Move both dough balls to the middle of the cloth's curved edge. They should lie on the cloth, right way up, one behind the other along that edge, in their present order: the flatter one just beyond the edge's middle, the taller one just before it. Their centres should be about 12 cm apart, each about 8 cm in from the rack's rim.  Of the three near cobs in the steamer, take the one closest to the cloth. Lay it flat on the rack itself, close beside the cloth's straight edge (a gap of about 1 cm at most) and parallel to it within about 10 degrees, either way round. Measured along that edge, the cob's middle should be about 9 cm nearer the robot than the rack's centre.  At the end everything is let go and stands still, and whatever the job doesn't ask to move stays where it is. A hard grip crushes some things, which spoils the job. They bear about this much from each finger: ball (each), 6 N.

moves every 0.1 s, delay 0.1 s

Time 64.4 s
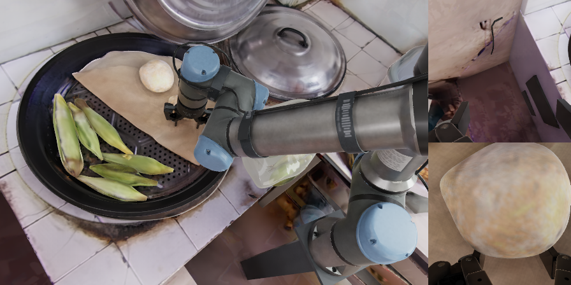C561 R514687365500599514600500499060 L352588273484587546594499535088

R501499525
R500499519
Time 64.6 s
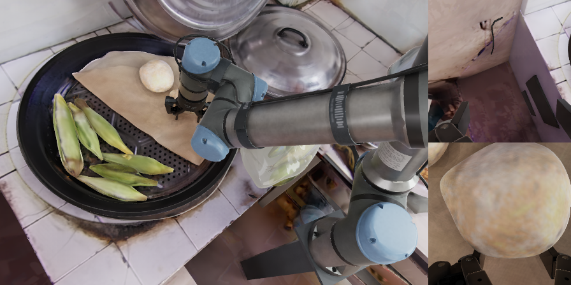C561 R514687370500599514600500499060 L352588273484587546594499535088

R500500508
R500500504
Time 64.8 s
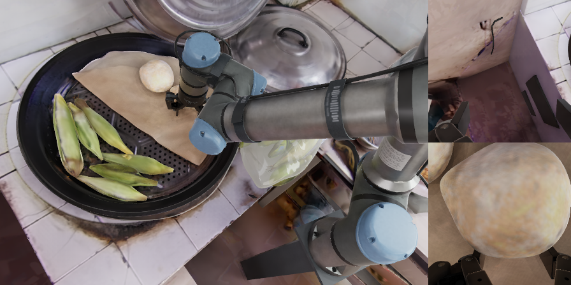C561 R514687373500599514600500499060 L352588273484587546594499535088

hold
hold
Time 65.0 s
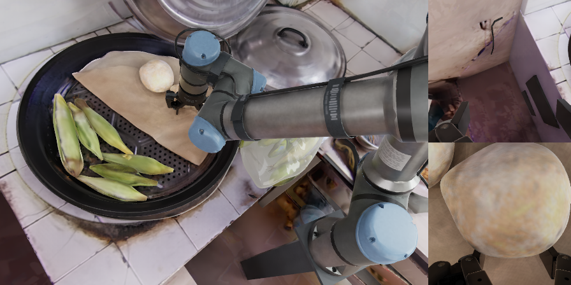C561 R514686373500599514600500499060 L352588273484587546594499535088

R500497495
R500492490
R499478484
R499466481
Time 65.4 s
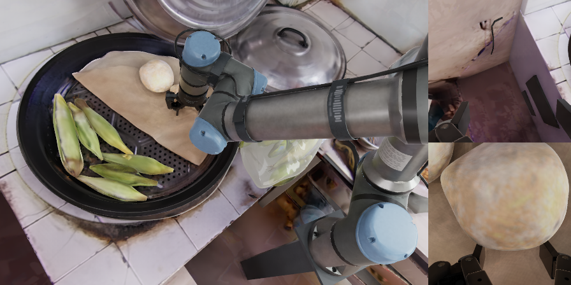C561 R514685371500599513600500499060 L352588273484587546594499535088

R497455479
R496452479
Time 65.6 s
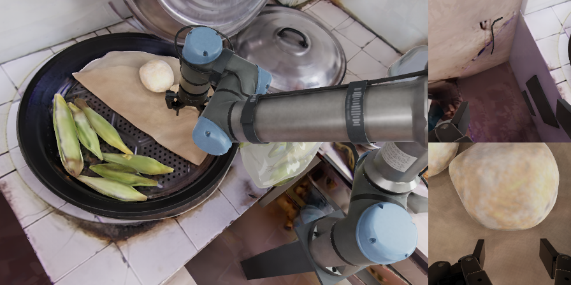C561 R514678368501599513600500499060 L352588273484587546594499535088

R491463479500492500493
R490477479500484500493
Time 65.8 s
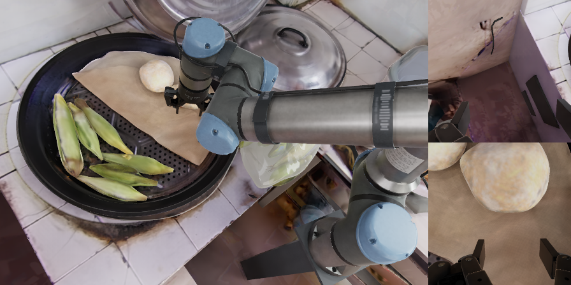C561 R513670364500599513600500499060 L352588273484587546594499535088

R484492475500471499494
R482497471499465499500
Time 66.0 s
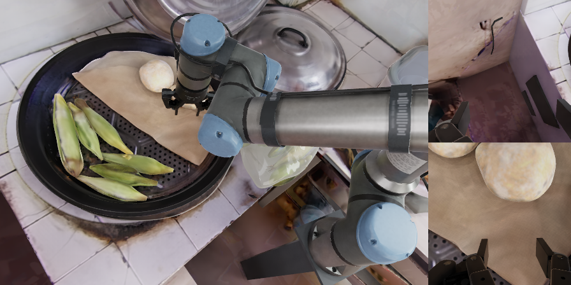C561 R511667360499599513599499511053 L352588273484587546594499535088

R477504467499461499500
R477506466498461500500
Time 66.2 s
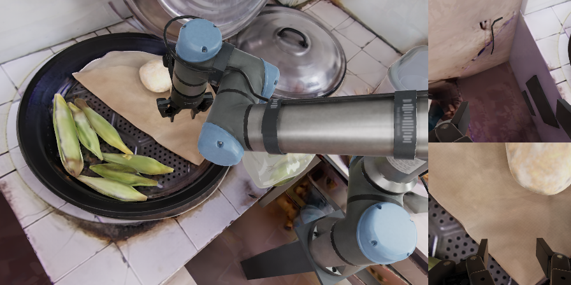C561 R508667355497599512594499534053 L352588273484587546594499535088

R476507465499461499500
R477507465498460499500
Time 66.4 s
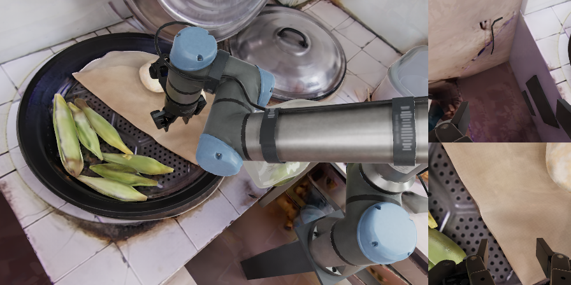C561 R503668349494599510583499556053 L352588273484587546594499535088

R476508465499460499500
R475507465498460499500
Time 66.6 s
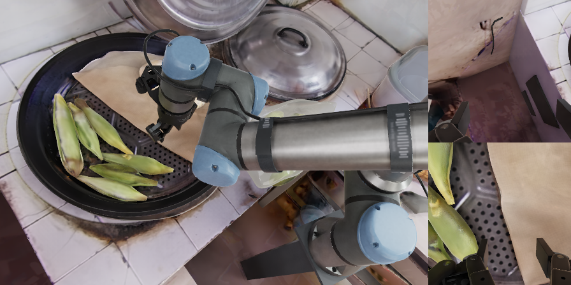C561 R499669342493599508567499575053 L352588273484587546594499535088

R477507468499464499500
R480505471499468499500
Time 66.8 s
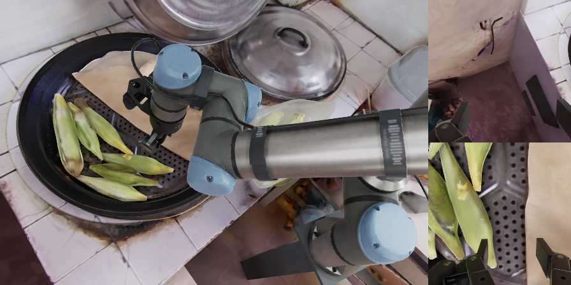C561 R495670336492600505546499589053 L352588273484587546594499535088

R487504480499478500500
R490502486500485500500
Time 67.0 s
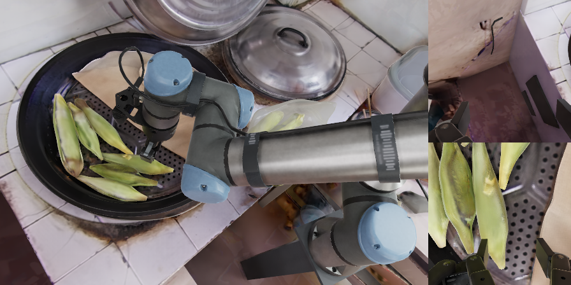C561 R492671331492600503529500596053 L352588273484587546594499535088

R495501495500494500500
R497500497
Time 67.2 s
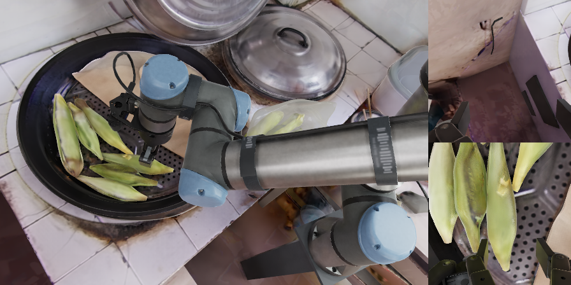C561 R491672329492600502521500598053 L352588273484587546594499535088

hold
hold
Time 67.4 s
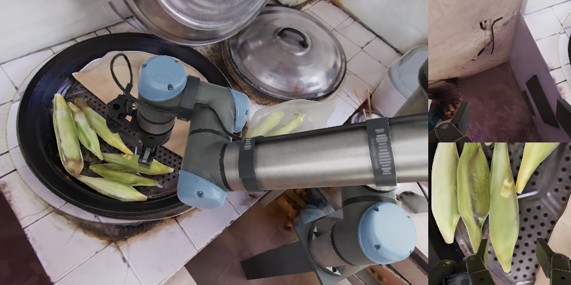C561 R490672329492600502520500598053 L352588273484587546594499535088

hold
R500505499499500499500
R500511498499500497500
R500522497499499494500
R500529497499498492500
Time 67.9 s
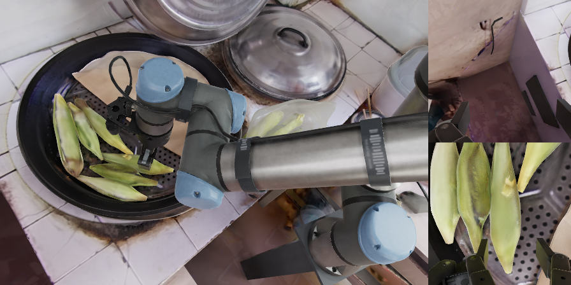C561 R490674328494600501520500598053 L352588273484587546594499535088

R500530497499498494500
R500526498
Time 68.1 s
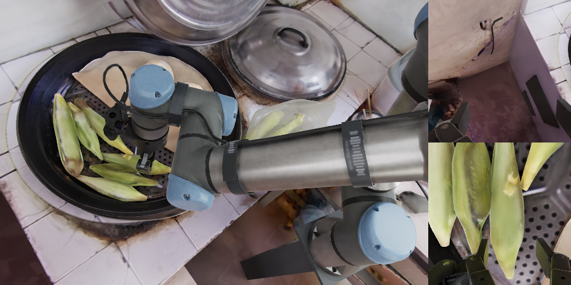C561 R490680328499600500519500598053 L352588273484587546594499535088

R500520499
R500518499
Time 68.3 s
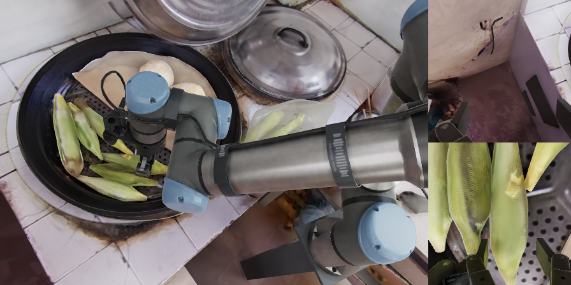C561 R490684328500600500518500598053 L352588273484587546594499535088

R500514500
R500512500
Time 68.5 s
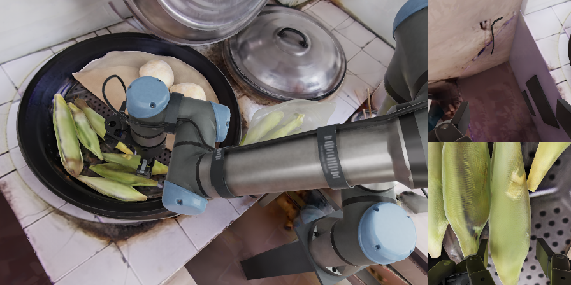C561 R490687328500600500518500598053 L352588273484587546594499535088

R500508500
R500506499
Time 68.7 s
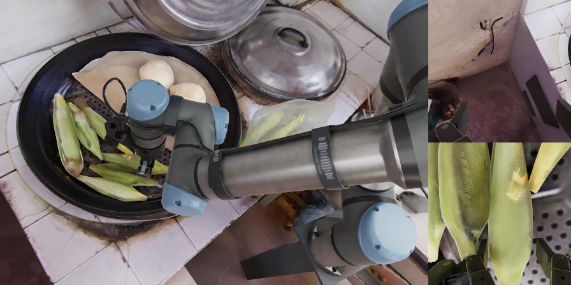C561 R490689328500600500518500598053 L352588273484587546594499535088

R500502499500500500460
R500501500500500500460
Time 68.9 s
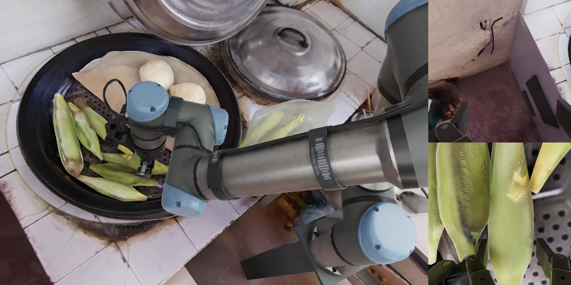C561 R490690328500600500518500598052 L352588273484587546594499535088

R500499500500500500460
R500499500500500500460
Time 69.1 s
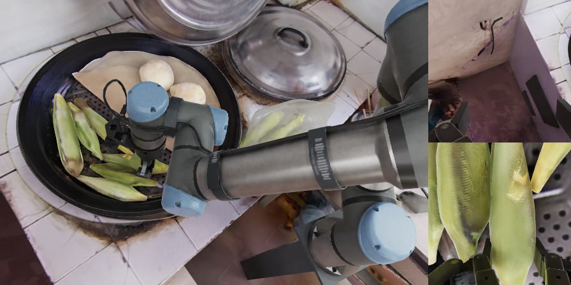C561 R490690328500600500518500598043 L352588273484587546594499535088

R500499500500500500460
R500499500500500500460
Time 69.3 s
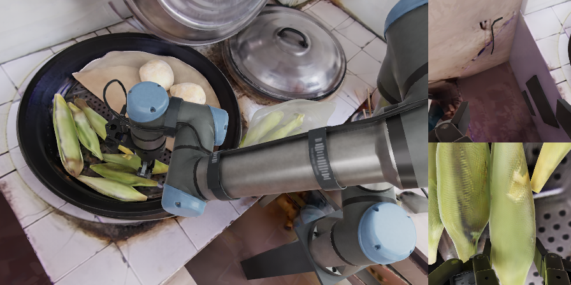C561 R490690327500600500518500598043 L352588273484587546594499535088

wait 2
R504495500500500498490
R508492499499500496490
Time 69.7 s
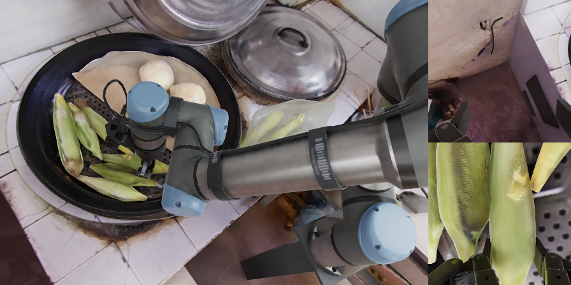C561 R491690327501600500518500598043 L352588273484587546594499535088

R515486498499500495490
R519484498499500496490
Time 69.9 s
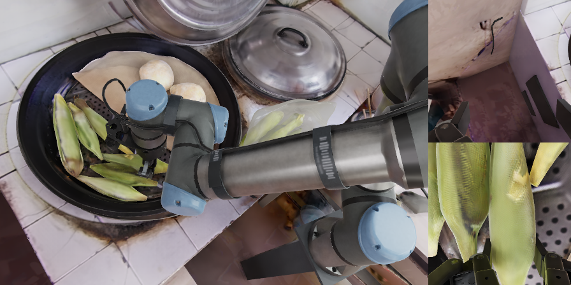C561 R493688327504600500518500598043 L352588273484587546594499535088

R520476500500501500490
R517472503501502503490
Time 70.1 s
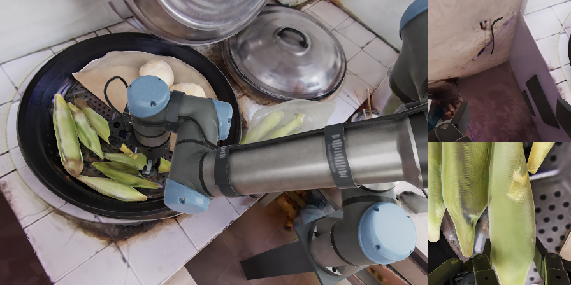C561 R496685327506600499518500598043 L352588273484587546594499535088

R511471506501504506490
R507476508501505506490
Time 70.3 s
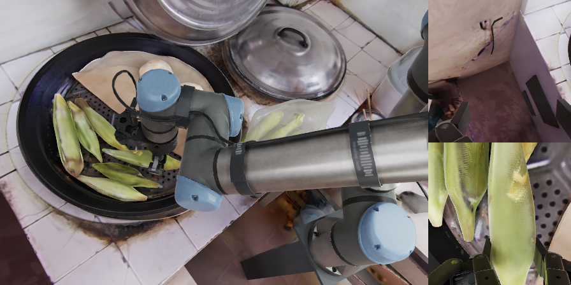C561 R499679327503600500520500598043 L352588273484587546594499535088

R505486508501512505490
R504494507501519502490
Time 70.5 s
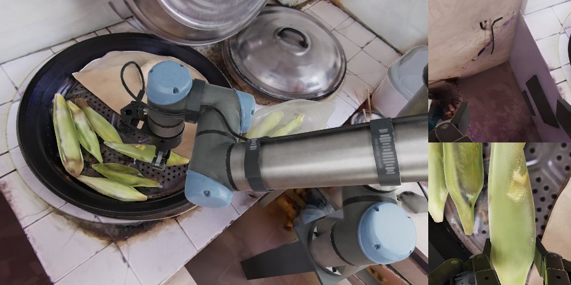C561 R500675329500600500524500597043 L352588273484587546594499535088

R505501508500525500490
R505502509500527500490
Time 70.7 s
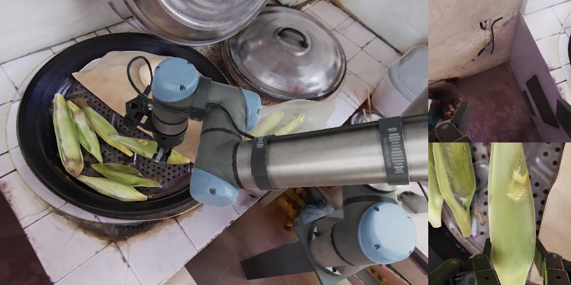C561 R500674330498600501536500593043 L352588273484587546594499535088

R505510509500520500490
R505516508500512500490
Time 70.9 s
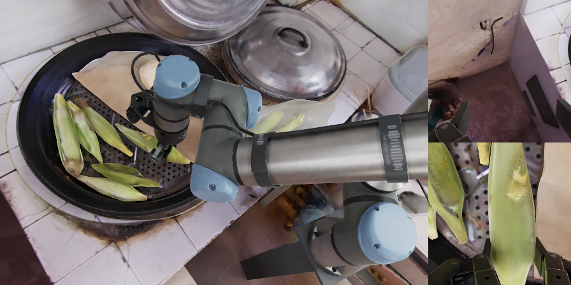C561 R501675332498600501551500586043 L352588273484587546594499535088

R504521507500503500490
R504520506
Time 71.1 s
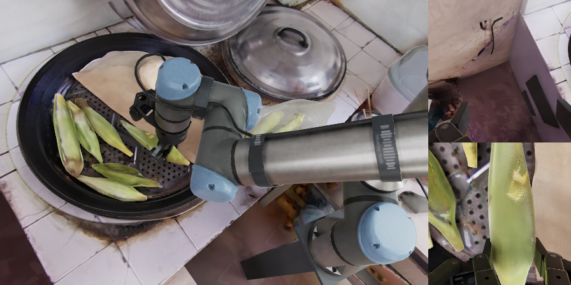C561 R502678333498600501556500583043 L352588273484587546594499535088

R502513503
R502506502
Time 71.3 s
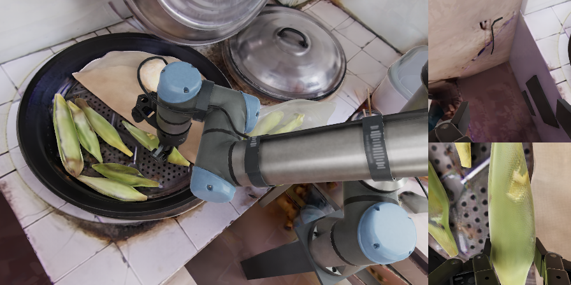C561 R502681334498600501556500583043 L352588273484587546594499535087

hold
hold
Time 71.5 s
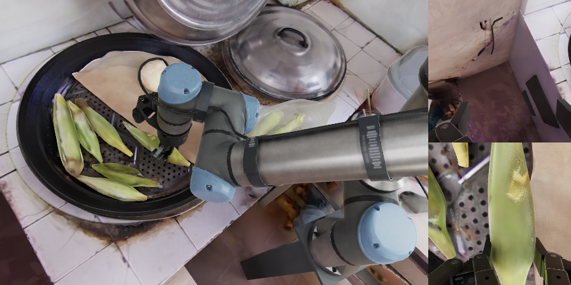C561 R503681334498600501556500583043 L352588273484587546594499535087

hold
R501508500
R501514500
R500518500
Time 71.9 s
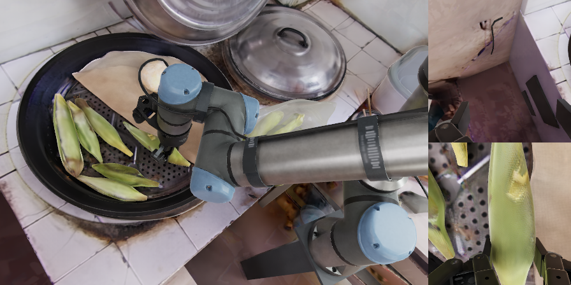C561 R503683334498600501556500583043 L352588273484587546594499535087

R500516500
R500512500
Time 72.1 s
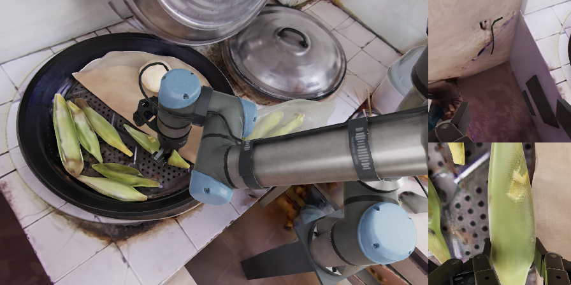C561 R503686334498600501556500583043 L352588273484587546594499535087

R500509500
R500505500
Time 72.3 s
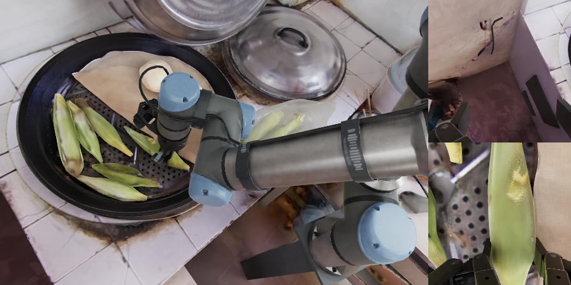C561 R503688334498600501556500583043 L352588273484587546594499535087

R500503500
hold
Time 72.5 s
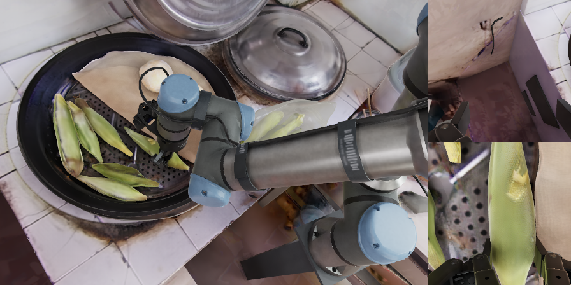C561 R503689334498600501556500583043 L352588273484587546594499535087

hold
R500500500500500500515
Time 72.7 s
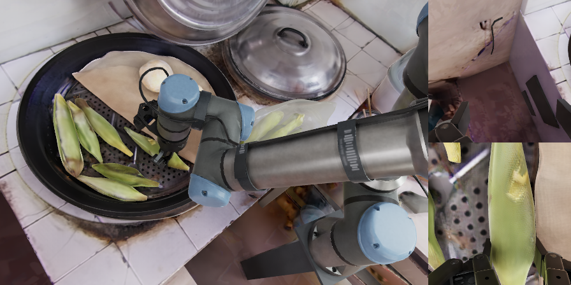C561 R503689334498600501556500583043 L352588273484587546594499535087

R500499500500500500515
R500493500500500500515
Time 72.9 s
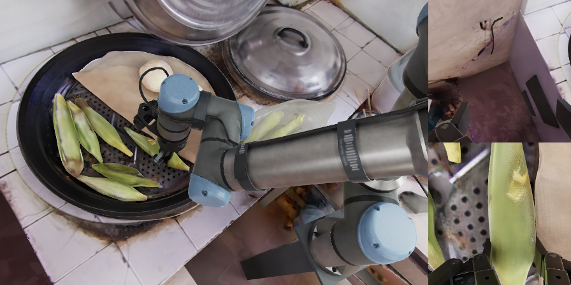C561 R503689334498600501556500583046 L352588273484587546594499535087

R500487500500500500509
R499468501500501500529
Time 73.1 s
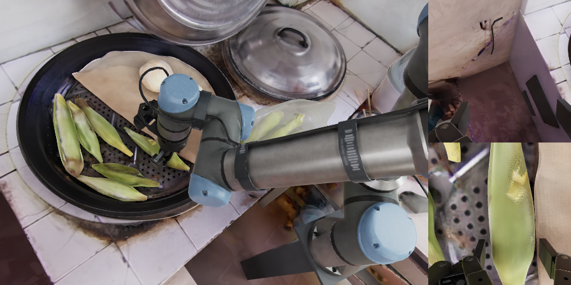C561 R503688334499600501556500583058 L352588273484587546594499535087

R498454502501501500529
R495436508504505505528
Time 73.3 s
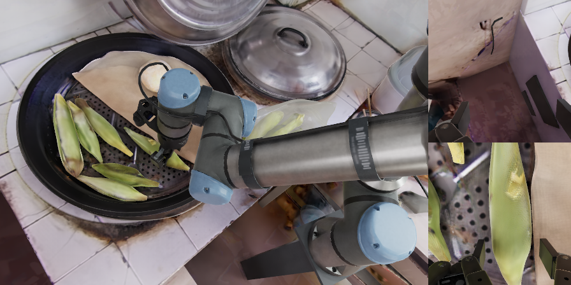C561 R503682334499600501556500583066 L352588273484587546594499535087

R493430512508508509515
R491425516510511512500
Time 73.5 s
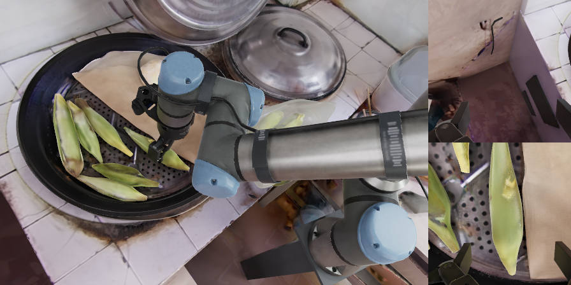C561 R502671336496600504559499581086 L352588273484587546594499535087

R491426516510510512500
R492433515509509511500
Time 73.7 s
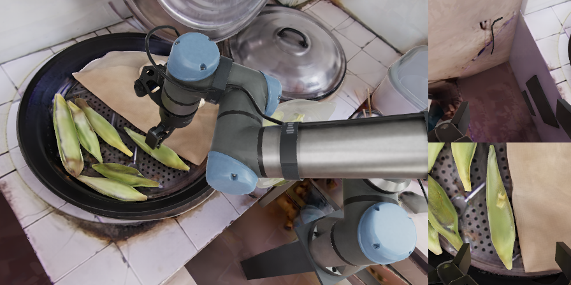C561 R500658339489599511564499577087 L352588273484587546594499535087

R493440513508508510500
R495459509506506507500
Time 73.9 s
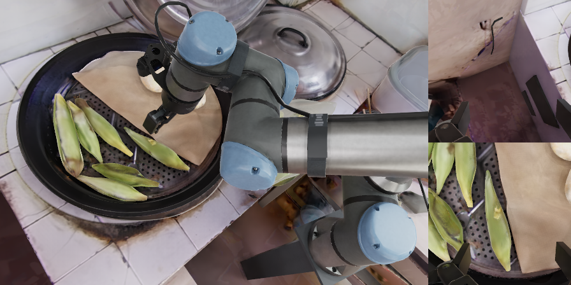C561 R499646342483597517569499573087 L352588273484587546594499535087

R496472506504504504500
R498488502
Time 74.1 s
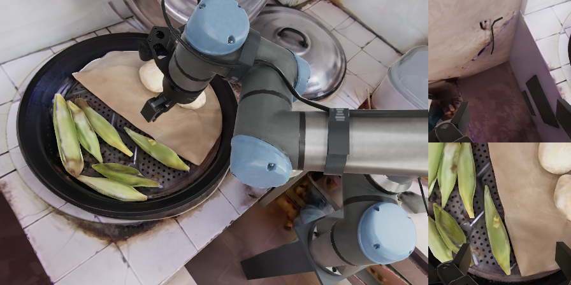C561 R498639343480596521571500570087 L352588273484587546594499535087

R499493500
hold
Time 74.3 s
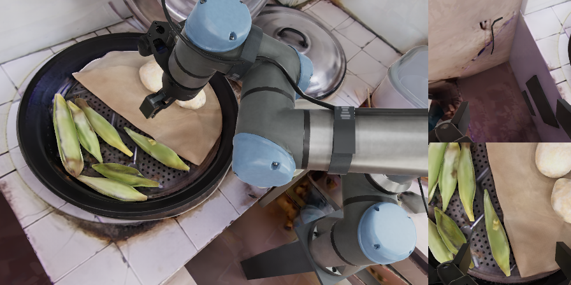C561 R498637344479595523572499569087 L352588273484587546594499535087

hold
hold
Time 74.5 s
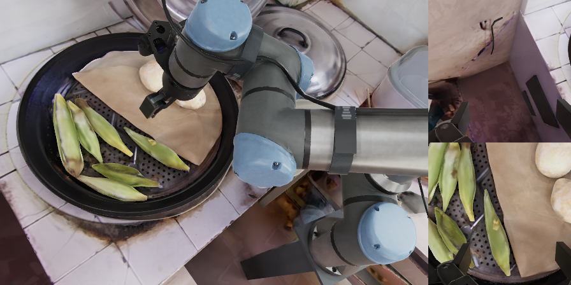C561 R498636344479595523572499569087 L352588273484587546594499535087

hold
hold
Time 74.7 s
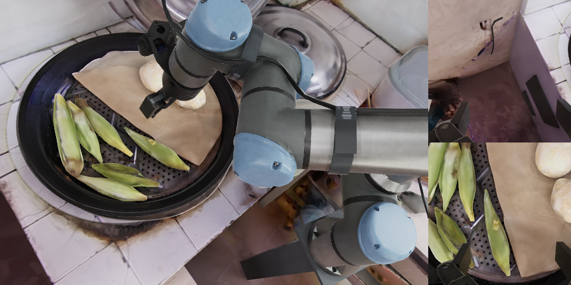C561 R498636344479595523572499569087 L352588273484587546594499535087

hold
hold
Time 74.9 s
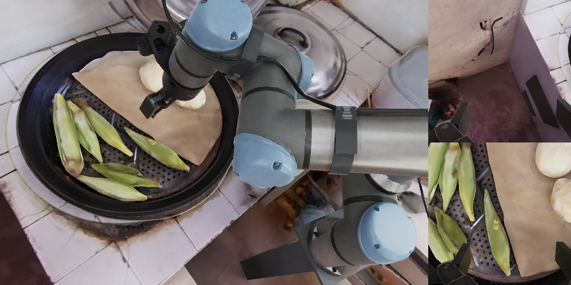C561 R498636344479595523572499569087 L352588273484587546594499535087

hold
hold
